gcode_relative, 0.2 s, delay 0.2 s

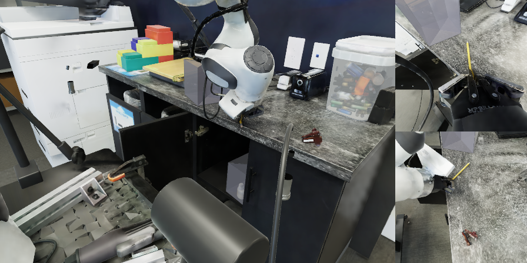R 732 122 15, 47 49 -74, 70 -71 -3, 6. Camera 87 -401 401, 57 67 -48, 76 -65 0

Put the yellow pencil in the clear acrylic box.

G91 G1 X-2.8 Y-0.5 Z37.6 A-2.9 B-0.3 C2.9 S0.1
